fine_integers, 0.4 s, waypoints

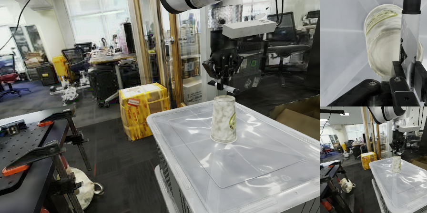R 688 -26 190, 0 0 -100, -100 -1 0, 16. Camera 345 -469 361, 26 89 -38, 94 -32 -12
68835,-2637,18979,-22341,22061,48,1559

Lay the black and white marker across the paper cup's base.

69286,-2777,17745,-22379,22079,-23,484
